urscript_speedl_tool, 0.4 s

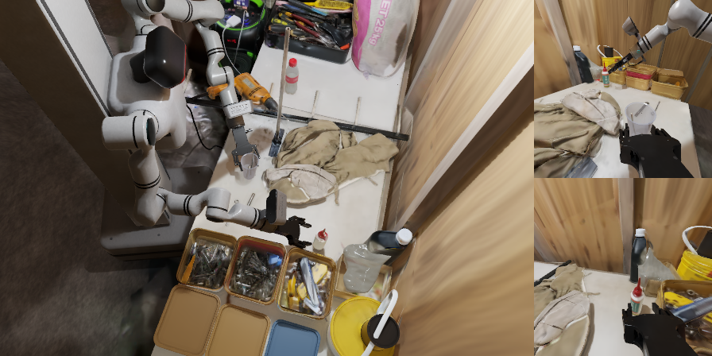R 122 1216 418, 79 62 -2, -3 0 -100, 53. L -63 1271 692, 28 47 -84, -95 0 -32, 52. Camera 1327, 0 89 45, 100 0 0

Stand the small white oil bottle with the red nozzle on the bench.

speedl(in_tool([0.000, -0.002, 0.104, 0.00, 0.00, -0.01]), a=5) # right
rq_move(41) # right
speedl(in_tool([0.000, 0.000, 0.000, 0.00, 0.00, 0.00]), a=5) # left
rq_move(73) # left
